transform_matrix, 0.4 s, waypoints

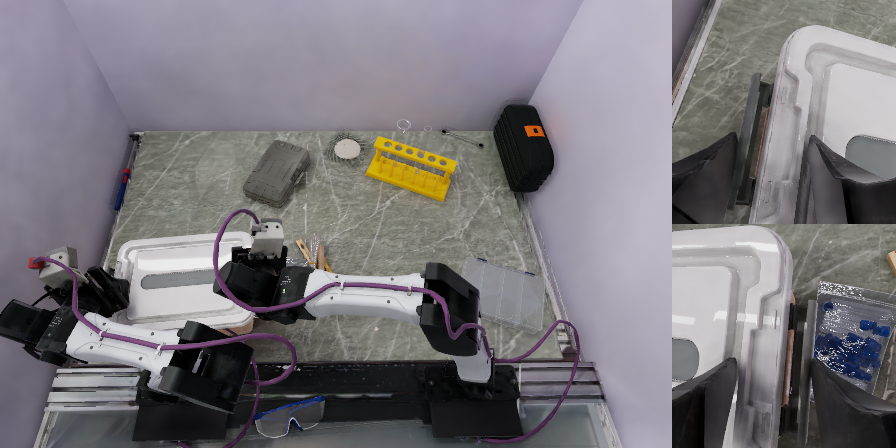R 205 163 159, 77 30 -56, 17 -95 -27, 55. L 172 450 161, 88 11 -46, 23 -95 23, 54. Camera -166 9 965, 52 -3 -86, -2 -100 2
right matrix: 0.612 0.174 0.772 0.205 -0.112 -0.946 0.303 0.163 0.783 -0.272 -0.559 0.159; gripper: 0.055
left matrix: 0.410 0.234 0.881 0.172 0.308 -0.945 0.108 0.450 0.858 0.227 -0.460 0.161; gripper: 0.054

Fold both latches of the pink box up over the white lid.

right matrix: 0.601 0.169 0.781 0.204 -0.085 -0.958 0.273 0.163 0.795 -0.231 -0.561 0.156; gripper: 0.050
left matrix: 0.423 0.255 0.869 0.171 0.312 -0.942 0.125 0.451 0.851 0.218 -0.478 0.159; gripper: 0.048
